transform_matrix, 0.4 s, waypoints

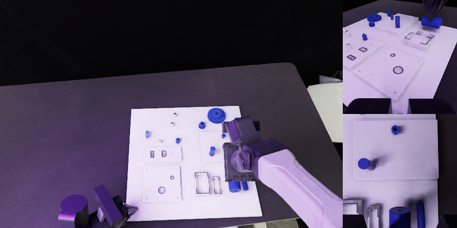R 291 -200 60, 36 -3 -93, -9 -100 0, 27. L 248 89 16, 46 -81 -38, -87 -49 -2, 0. Camera 14 7 814, 57 -6 -82, -11 -99 0
right matrix: 0.927 -0.092 0.363 0.291 -0.086 -0.996 -0.032 -0.200 0.365 -0.002 -0.931 0.060; gripper: 0.027
left matrix: 0.168 -0.873 0.458 0.248 -0.338 -0.488 -0.805 0.089 0.926 -0.020 -0.376 0.016; gripper: 0.000

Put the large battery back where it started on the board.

right matrix: 0.926 -0.084 0.368 0.291 -0.078 -0.996 -0.031 -0.201 0.369 0.000 -0.929 0.043; gripper: 0.000
left matrix: 0.204 -0.869 0.450 0.243 -0.352 -0.495 -0.795 0.092 0.914 0.004 -0.407 0.009
